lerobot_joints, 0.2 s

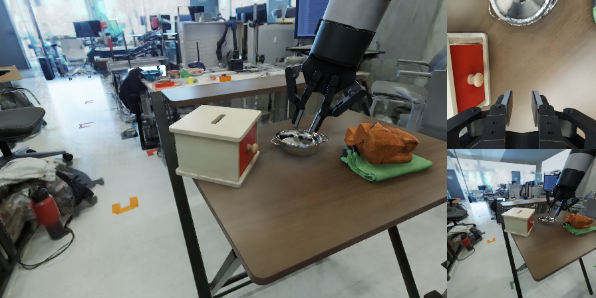R joints -180 -66 107 -142 -80 45, 612 180 128, 18 18 -97, -67 -70 -25, 22. Camera 276 464 286, 84 -31 -45, -36 -93 -3
{"j1.pos": -179.9, "j2.pos": -65.7, "j3.pos": 106.9, "j4.pos": -141.6, "j5.pos": -79.6, "j6.pos": 44.7, "grip.pos": 26}

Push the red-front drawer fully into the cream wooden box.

{"j1.pos": -179.9, "j2.pos": -65.7, "j3.pos": 106.9, "j4.pos": -141.6, "j5.pos": -79.5, "j6.pos": 44.7, "grip.pos": 73}
